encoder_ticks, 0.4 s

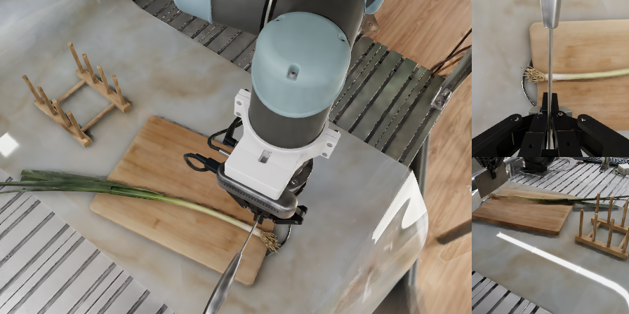R joints 11 -70 77 -97 -89 8, 597 223 114, 0 0 -100, 9 -100 0, 3. Camera 824 284 743, -42 -21 -88, -52 85 4
2173,1256,2928,943,1033,2136,3

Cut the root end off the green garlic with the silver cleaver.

2178,1261,2937,927,1033,2141,0
